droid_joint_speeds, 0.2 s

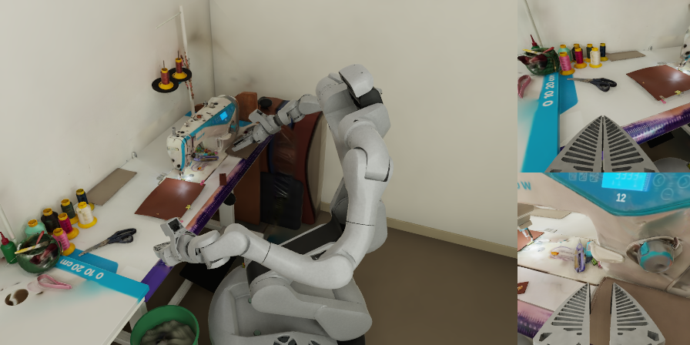R joints -139 -20 55 -129 53 -29 8, 143 -597 49, 77 -21 -60, -27 -96 0, 37. L joints 55 33 11 -108 -11 51 -47, 478 87 95, 52 -65 -56, -78 -63 0, 0. Base. Camera 307 1094 1057, -13 -81 -56, -99 16 0

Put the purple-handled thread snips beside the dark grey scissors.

[0.20, -0.06, -0.26, -0.05, -0.14, 0.05, -0.14, 0.68, 0.00, 0.00, 0.00, 0.00, 0.00, 0.00, 0.00, 1.00, 0.000, 0.000, 0.00]
